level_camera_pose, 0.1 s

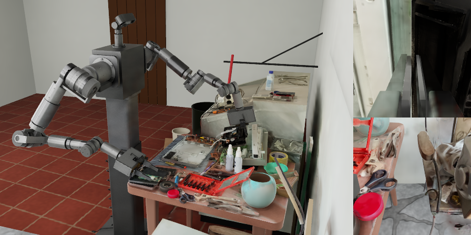R -111 768 1369, 87 37 -33, -34 -1 -94, 80. L 404 773 1855, 29 96 6, -93 27 24, 3. Camera 917, 0 34 94, 100 0 0
R472692592587537467466499406080 L601693714529596506407527524003

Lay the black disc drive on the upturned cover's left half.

L614689721533594507409529528000
